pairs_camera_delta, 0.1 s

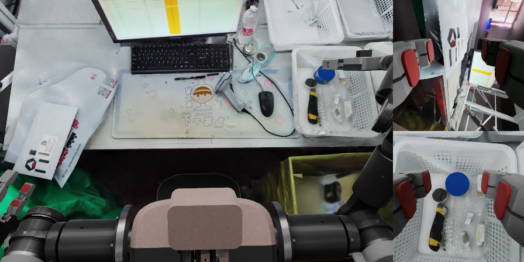R 563 -263 1068, -2 -23 97, 100 -2 1, 94. L -636 176 984, 24 -80 54, -2 -57 -82, 92. Camera 1121, 0 -26 -97

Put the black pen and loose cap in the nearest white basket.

R: position x=+0 y=+0 z=+0 grip=-1 | L: position x=+0 y=+0 z=+0 grip=+5
